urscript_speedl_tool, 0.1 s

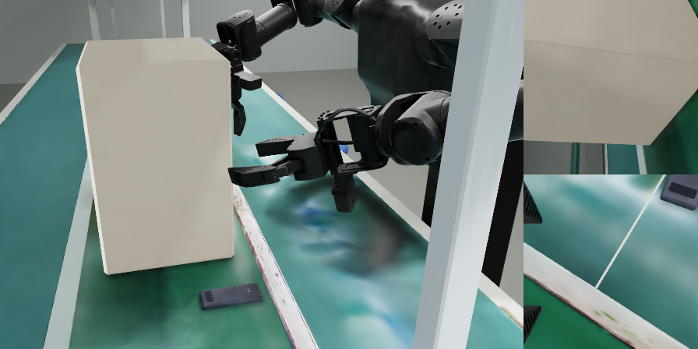R -101 471 1410, 2 99 10, -71 9 -70, 75. L -44 326 835, -87 26 41, -41 8 -91, 108. Camera 566, 0 38 92, 100 0 0

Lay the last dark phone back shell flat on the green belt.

speedl(in_tool([0.110, -0.070, -0.013, -0.01, 0.01, -0.71]), a=5) # right
rq_move(75) # right
speedl(in_tool([-0.101, -0.045, -0.004, 0.15, -0.56, 0.27]), a=5) # left
rq_move(0) # left
